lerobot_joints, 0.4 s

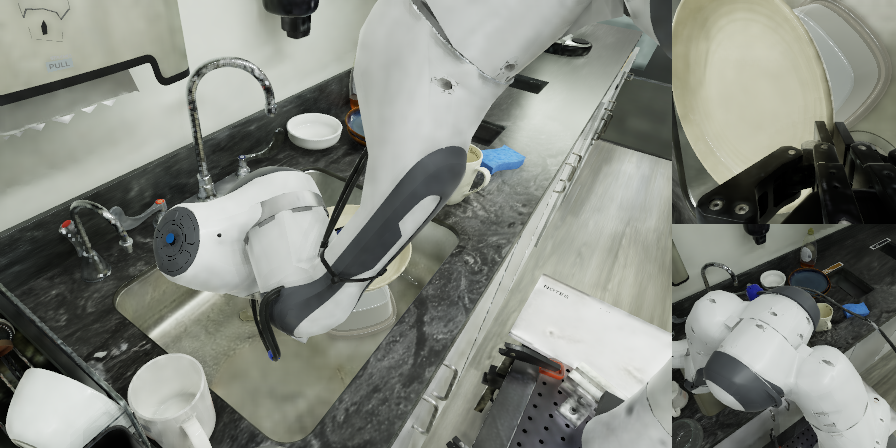R joints 26 27 -4 -120 -44 121 52, 516 60 -2, 2 -67 -74, -2 74 -67, 8. Camera 205 449 542, 44 -63 -64, -80 -60 5
{"j1.pos": 25.9, "j2.pos": 27.4, "j3.pos": -4.3, "j4.pos": -119.7, "j5.pos": -44.5, "j6.pos": 120.9, "j7.pos": 51.7, "grip.pos": 10}

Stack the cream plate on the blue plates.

{"j1.pos": 25.9, "j2.pos": 27.3, "j3.pos": -4.2, "j4.pos": -119.4, "j5.pos": -44.3, "j6.pos": 119.7, "j7.pos": 51.4, "grip.pos": 0}
